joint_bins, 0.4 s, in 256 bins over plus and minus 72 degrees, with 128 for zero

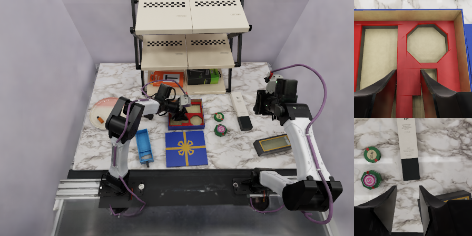R joints -3 62 63 -46 -2 -3, 289 -314 214, 71 1 -71, 2 -100 0, 32. L joints -26 120 71 1 51 42, 369 -4 23, 2 -88 -48, -100 -2 0, 35. Camera -179 54 929, 51 -1 -86, -1 -100 0

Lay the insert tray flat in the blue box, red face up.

128 128 128 128 128 128 98 128 128 128 128 128 128 60
